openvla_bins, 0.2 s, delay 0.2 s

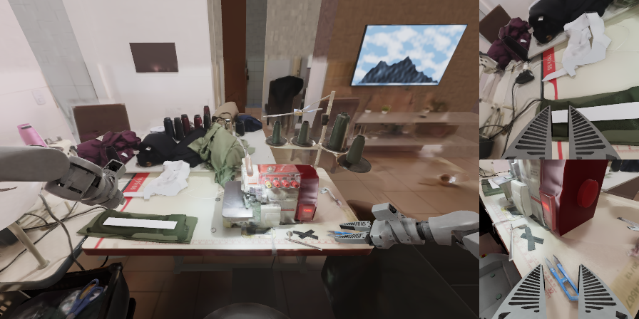R 395 284 752, -60 31 74, 64 -39 67, 65. L -455 149 715, -31 33 89, 90 41 16, 29. Base. Camera 645, -1 -86 -51

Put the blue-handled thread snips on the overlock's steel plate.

128 127 128 128 128 128 40 128 128 128 128 128 128 63 128 128 128
